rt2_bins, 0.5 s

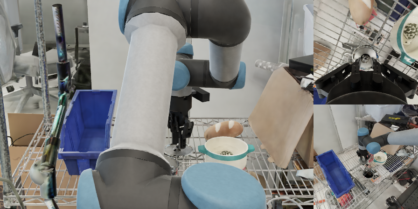R 777 60 32, -1 0 -100, -87 -50 1, 34. Camera -595 68 665, 94 4 -35, 4 -100 0

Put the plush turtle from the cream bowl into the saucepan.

0 128 128 148 128 128 128 154
